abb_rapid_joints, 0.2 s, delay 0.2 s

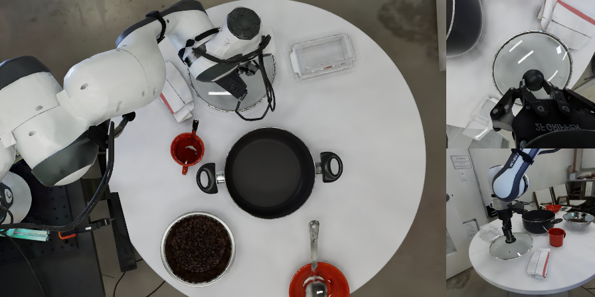R joints 15 52 4 -88 -4 138 -20, 653 229 95, -4 0 -100, -66 75 3, 45. Camera 547 -76 1386, 2 7 -100, 98 -22 1
MoveAbsJ [15.5,51.9,3.9,-87.8,-3.8,137.9,-19.9], vmax, fine, tool0;
g_MoveTo 45.5;

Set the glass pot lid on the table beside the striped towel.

MoveAbsJ [16.3,55.6,3.1,-85.1,-4.6,140.7,-18.4], vmax, fine, tool0;
g_MoveTo 5.1;
